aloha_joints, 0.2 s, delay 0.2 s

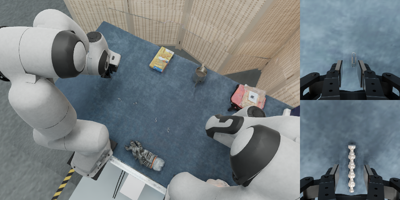R joints -17 10 7 -160 -7 170 108, 371 -302 36, 1 0 -100, -40 91 0, 35. L joints 21 10 1 -155 -2 165 54, 378 401 53, 1 0 -100, -97 -25 -1, 22. Camera 24 -47 1021, 31 16 -94, 46 -89 0
[0.361, 0.172, 0.012, -2.704, -0.028, 2.888, 0.937, 0.26, -0.290, 0.180, 0.119, -2.788, -0.117, 2.968, 1.886, 0.42]

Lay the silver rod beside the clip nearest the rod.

[0.359, 0.045, 0.018, -2.726, -0.008, 2.771, 0.922, 0.26, -0.268, 0.217, 0.097, -2.773, -0.139, 2.989, 1.909, 0.42]
